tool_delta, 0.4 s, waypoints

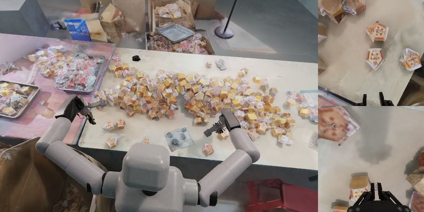R 467 1202 581, 8 99 10, -49 -5 87, 6. L -453 1131 618, 11 99 4, 39 -1 -92, 29. Camera 1276, 2 83 56, 100 -2 0

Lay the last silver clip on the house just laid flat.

R477486502499499496494 L500500500500500500501
